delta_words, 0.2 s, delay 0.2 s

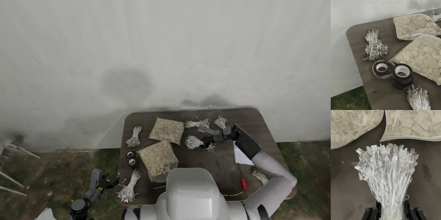R 214 1081 573, -54 82 19, 32 0 95, 33. L -352 1060 343, 29 58 76, 94 0 -35, 70. Camera 1185, -2 78 63, 100 3 0

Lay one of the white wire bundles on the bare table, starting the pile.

R left 1 up 2 away 1 tipaway 0 close 33
